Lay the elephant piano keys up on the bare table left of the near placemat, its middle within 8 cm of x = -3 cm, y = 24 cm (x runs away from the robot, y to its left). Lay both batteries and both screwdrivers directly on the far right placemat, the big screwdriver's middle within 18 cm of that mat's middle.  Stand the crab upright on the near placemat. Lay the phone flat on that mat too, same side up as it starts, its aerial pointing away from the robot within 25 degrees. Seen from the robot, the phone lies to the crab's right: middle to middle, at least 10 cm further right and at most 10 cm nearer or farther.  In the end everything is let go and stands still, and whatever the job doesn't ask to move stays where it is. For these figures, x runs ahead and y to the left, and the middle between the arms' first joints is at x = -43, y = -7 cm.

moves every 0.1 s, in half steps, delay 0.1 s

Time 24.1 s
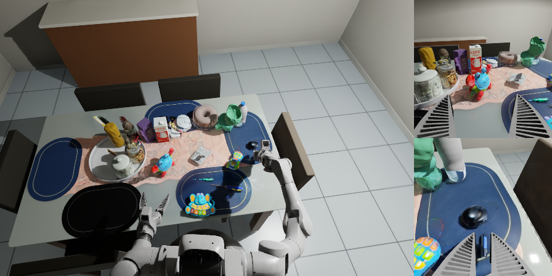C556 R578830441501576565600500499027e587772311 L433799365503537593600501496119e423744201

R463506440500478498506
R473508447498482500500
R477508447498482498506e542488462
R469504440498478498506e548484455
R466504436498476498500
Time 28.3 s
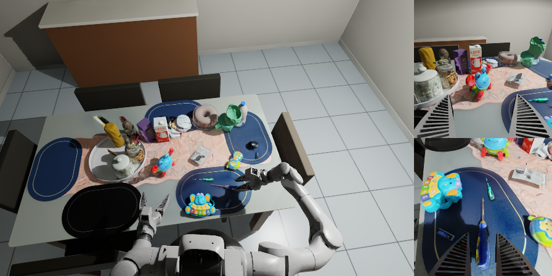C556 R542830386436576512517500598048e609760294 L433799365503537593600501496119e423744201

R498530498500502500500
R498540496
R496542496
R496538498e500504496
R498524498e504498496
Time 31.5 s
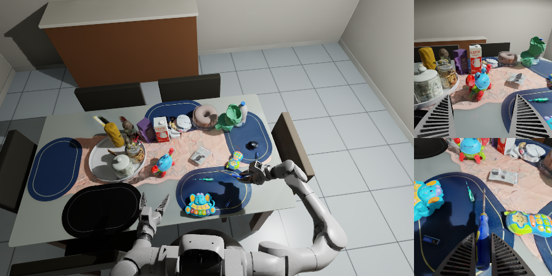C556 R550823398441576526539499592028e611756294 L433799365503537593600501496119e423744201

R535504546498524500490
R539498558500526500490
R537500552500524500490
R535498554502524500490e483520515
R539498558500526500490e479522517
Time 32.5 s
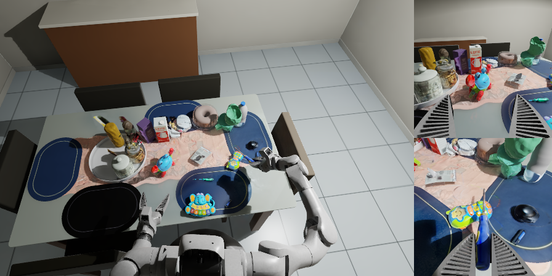C556 R568823423457576549575500566028e604762303 L433799365503537593600501496119e423744201

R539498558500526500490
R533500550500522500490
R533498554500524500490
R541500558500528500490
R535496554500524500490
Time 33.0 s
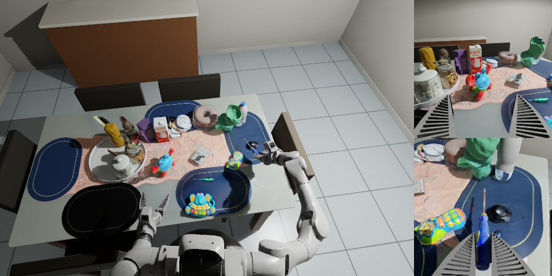C556 R578823436470576557588500547028e597763311 L433799365503537593600501496119e423744201

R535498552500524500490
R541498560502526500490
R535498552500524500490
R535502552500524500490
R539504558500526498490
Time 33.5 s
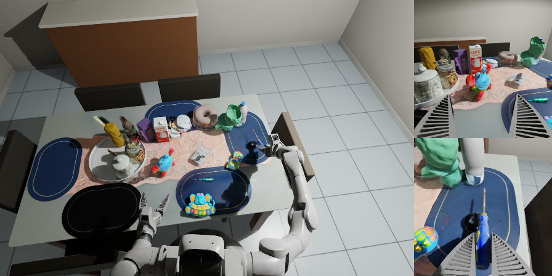C556 R587823449483576562596500527028e588763320 L433799365503537593600501496119e423744201

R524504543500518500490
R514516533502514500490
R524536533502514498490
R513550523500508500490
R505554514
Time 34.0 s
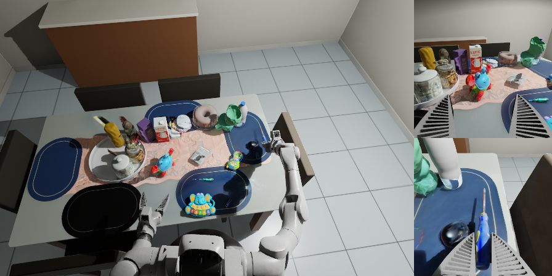C556 R593830457491577564599500513028e580762327 L433799365503537593600501496119e423744201

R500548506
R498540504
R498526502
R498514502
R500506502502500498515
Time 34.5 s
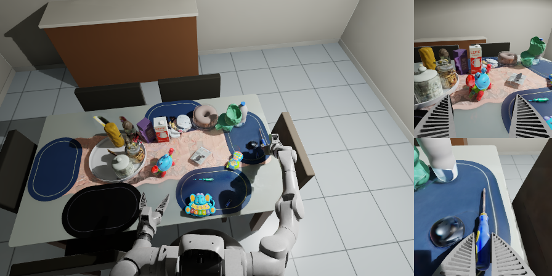C556 R593838458491576564599500513028e577762329 L433799365503537593600501496119e423744201

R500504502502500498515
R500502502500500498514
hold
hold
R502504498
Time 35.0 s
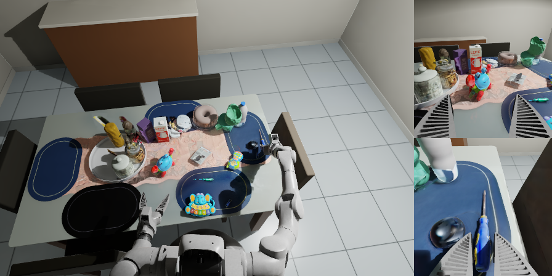C556 R593838458491576564599500513040e577762329 L433799365503537593600501496119e423744201

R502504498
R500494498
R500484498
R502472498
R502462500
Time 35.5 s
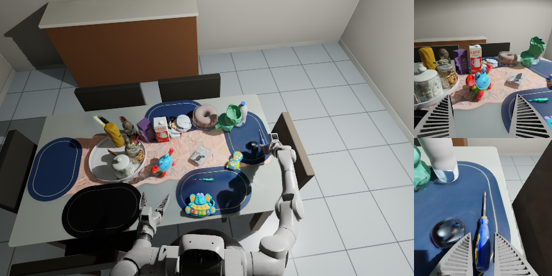C556 R593836458492577564599499514040e578762329 L433799365503537593600501496119e423744201

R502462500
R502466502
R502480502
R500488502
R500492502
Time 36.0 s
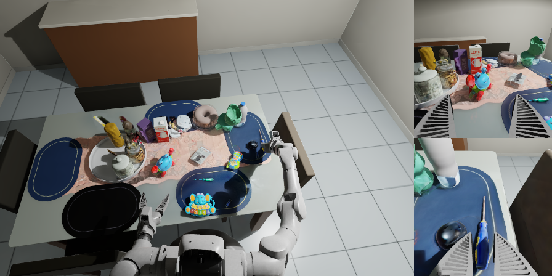C556 R593831458492577564599499513040e579761328 L433799365503537593600501496119e423744201

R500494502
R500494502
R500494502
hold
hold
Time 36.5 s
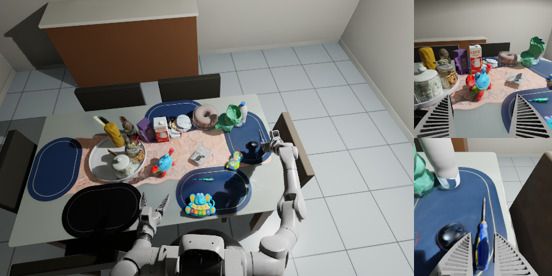C556 R593830458492576564599499513040e579761328 L433799365503537593600501496119e423744201

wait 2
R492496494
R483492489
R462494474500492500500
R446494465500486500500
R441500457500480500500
